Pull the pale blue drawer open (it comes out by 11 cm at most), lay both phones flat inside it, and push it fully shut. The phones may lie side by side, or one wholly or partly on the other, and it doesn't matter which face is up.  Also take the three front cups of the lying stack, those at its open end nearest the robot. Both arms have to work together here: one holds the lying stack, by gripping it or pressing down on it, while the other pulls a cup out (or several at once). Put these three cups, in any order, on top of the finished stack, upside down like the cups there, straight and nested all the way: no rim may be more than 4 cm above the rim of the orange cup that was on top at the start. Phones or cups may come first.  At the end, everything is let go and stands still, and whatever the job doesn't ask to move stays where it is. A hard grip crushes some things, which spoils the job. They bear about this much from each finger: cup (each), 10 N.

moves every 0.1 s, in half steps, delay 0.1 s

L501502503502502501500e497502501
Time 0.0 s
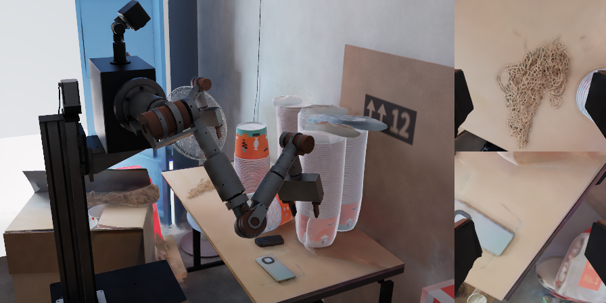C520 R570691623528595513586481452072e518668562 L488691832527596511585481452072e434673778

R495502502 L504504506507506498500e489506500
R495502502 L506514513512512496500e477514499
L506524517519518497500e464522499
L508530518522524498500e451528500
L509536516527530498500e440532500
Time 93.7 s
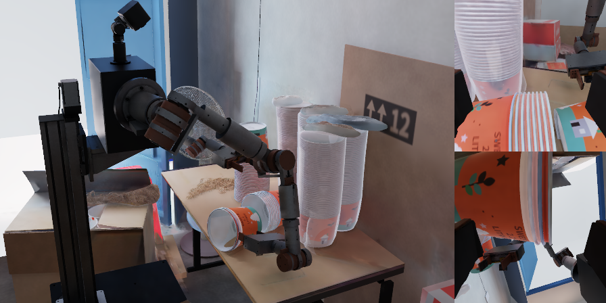C520 R524720640444521580417479448071e546635605 L526682712564510424423500436073e421675819

R504506501500494496500e499500502
hold
hold
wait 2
L497504497e498502499
L488514491497502501500e488510491
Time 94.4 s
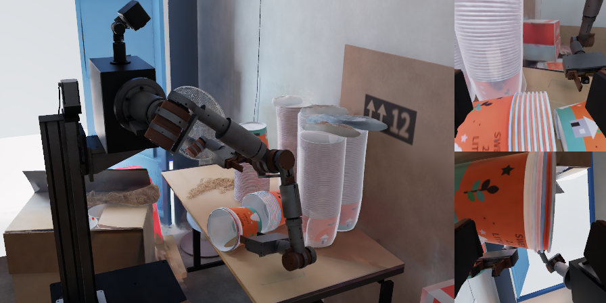C520 R525722640441523578419483444071e546635606 L526681712564510424423500436073e421675819

L477528482e475518481
L465540475495500502500e459530469
L453548466492498503500e445536459
L446556463493498506500e436536451
L438562460493498506500e430534449
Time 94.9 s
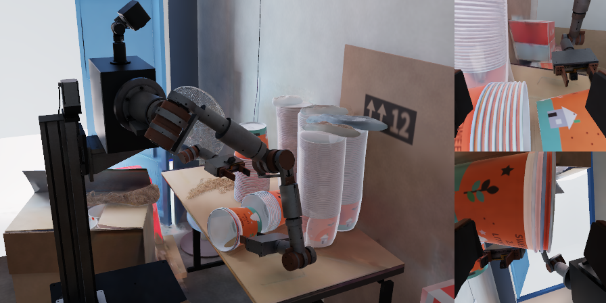C520 R525722640441523578419483444071e546635606 L517690705563508423423497437073e411681811

L435562459491496505500e420532440
L430564459493492508500e412530435
L427562460494490509500e408524433
L429558463493490508500e411514437
L432556466494488509500e416506441
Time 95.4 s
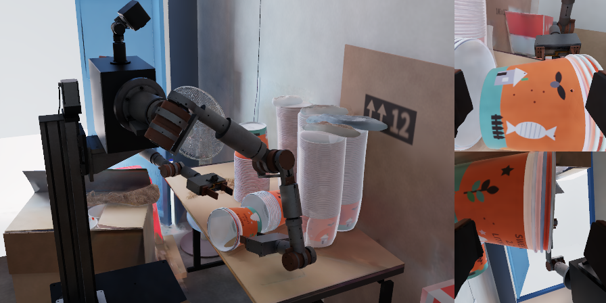C520 R525722640441523578419483444071e546635606 L499706694567506426427490433073e390688795

L435552470496488509500e420502442
L439544474496488509500e428496448
L446540479501488509500e436492455
L455532484499490508500e448492462
L466522489498494506500e463492474
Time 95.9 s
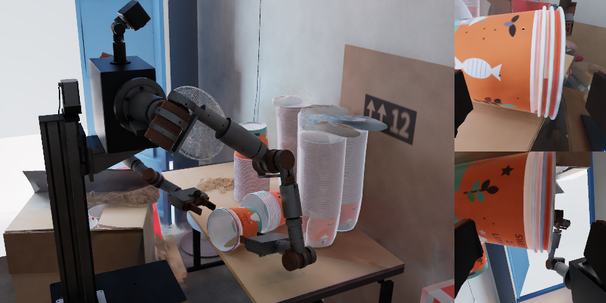C520 R525722640441523578419483444071e546635606 L483718687574510433435484426073e371688782

L480514492e478496485
L493506497e491498494
hold
hold
hold
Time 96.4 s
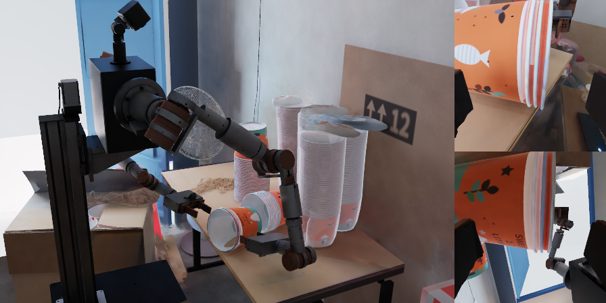C520 R525722640441523578419483444071e546635606 L480720686575511434436483425073e367687778

hold
R494504509 L506504496
R486508518 L512508492499498502500
R483510521 L514510491
R491506512 L509504495
R491504512 L509504495
R490506515 L509506493
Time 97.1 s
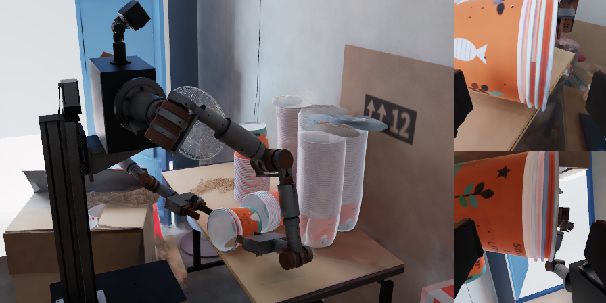C520 R522724644441523577420483443071e545636608 L482722685575512435437482424073e369687776

R487506516 L512506492
R489506513 L511506494
R494504509 L506504496
R494502509 L507500494
R490500509 L508498490
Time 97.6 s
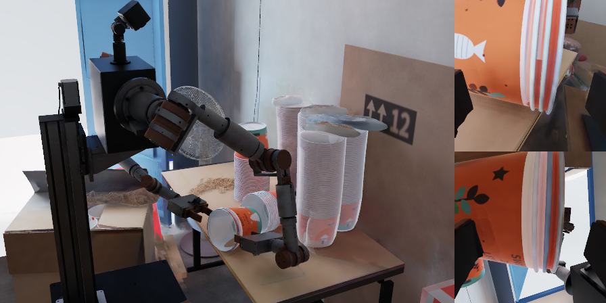C520 R520725647441523577419483443071e544636610 L484723683575512435437482424073e372688775

R490500509 L509500488
R492500510 L508500490
R494500509 L507498492
R497500507 L508500497
R499500508 L509502499
